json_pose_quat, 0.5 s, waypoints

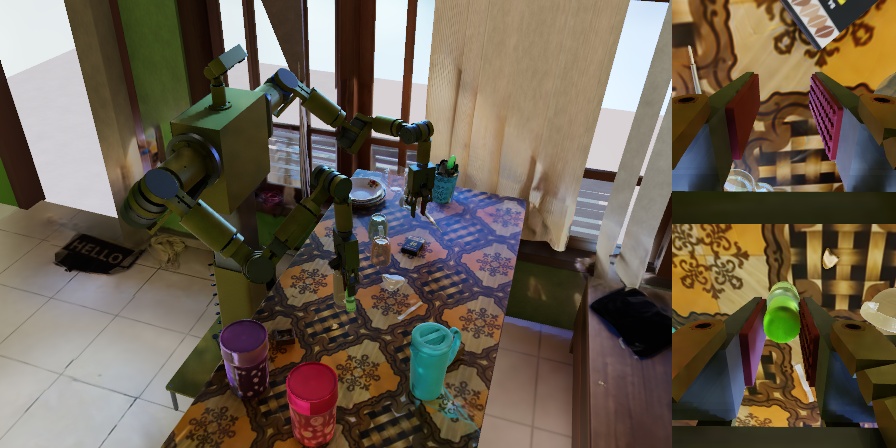R 495 -215 206, 7 2 -100, -66 75 -3, 20. L 562 405 108, 0 0 -100, -76 -66 0, 32. Camera 909 -1476 1345, -28 78 -56, 94 34 0
{"right": {"position": [0.495, -0.215, 0.206], "rotation": [0.038, -0.354, 0.934, -0.003], "gripper": 0.020}, "left": {"position": [0.562, 0.405, 0.108], "rotation": [0.001, 0.910, -0.415, 0.000], "gripper": 0.032}}

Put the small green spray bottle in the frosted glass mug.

{"right": {"position": [0.435, -0.097, 0.242], "rotation": [0.055, -0.225, 0.973, 0.008], "gripper": 0.008}, "left": {"position": [0.602, 0.507, 0.087], "rotation": [0.000, 0.900, -0.435, -0.003], "gripper": 0.034}}
